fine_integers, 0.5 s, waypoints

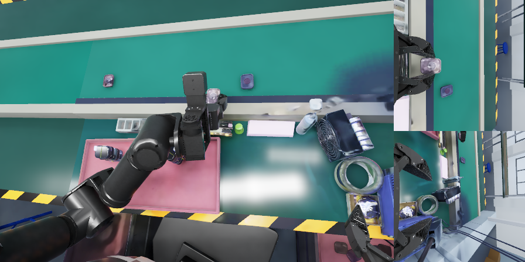R 378 -335 217, 79 23 -57, 27 -96 0, 92. L 515 113 120, 68 24 -69, 33 -94 0, 39. Camera 295 -96 740, 15 32 -94, 41 -88 -23
37846,-33520,21750,-26471,-3668,-13864,9240,51484,11348,12046,-27355,-4658,-11649,3908

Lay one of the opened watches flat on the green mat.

37846,-33520,21750,-26471,-3668,-13864,9240,43328,-956,10030,-28054,-3053,-11899,2194
